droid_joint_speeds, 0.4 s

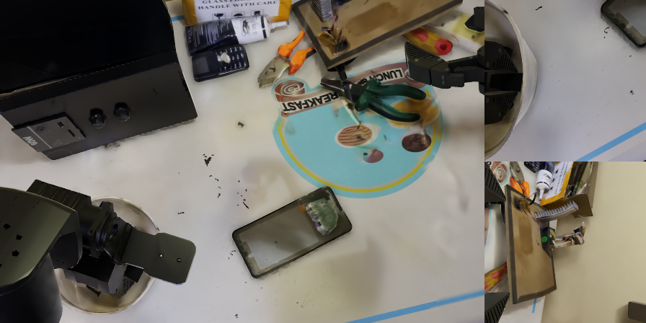R joints 4 -15 -21 -138 11 75 48, 480 -354 146, 77 19 -60, 24 -97 0, 108. L joints 103 129 72 -135 -9 57 -67, 288 136 15, 1 0 -100, -85 53 0, 24. Camera 145 4 783, 32 -8 -94, -25 -97 0

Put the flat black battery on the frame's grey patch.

[0.00, 0.00, 0.00, 0.00, 0.00, 0.00, 0.00, 0.00, -0.29, -0.10, 0.18, -0.30, 0.12, 0.15, -0.33, 0.87]
